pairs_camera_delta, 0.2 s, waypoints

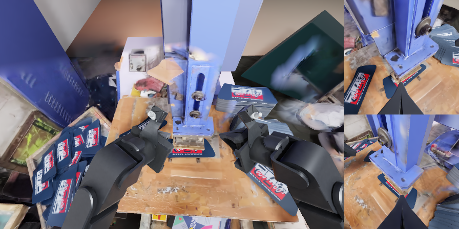R 135 59 414, -53 -16 83, 75 -55 37, 0. L -13 59 422, 51 -19 84, 79 49 -37, 0. Camera 595, -2 -58 -81

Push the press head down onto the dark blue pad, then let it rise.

R: position x=-9 y=-7 z=+6 rotation rx=+0.1 ry=-0.4 rz=+0.0 | L: position x=+10 y=-7 z=+5 rotation rx=+0.0 ry=+0.2 rz=+0.1
